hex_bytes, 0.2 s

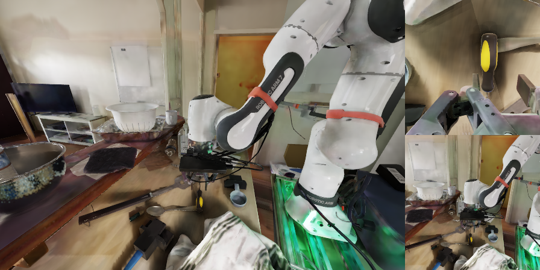R 2 387 412, -1 100 1, -100 -1 0, 51. Camera 473, 2 38 93, 100 -4 0

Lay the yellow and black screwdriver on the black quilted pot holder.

7FE8008158007F37F967B
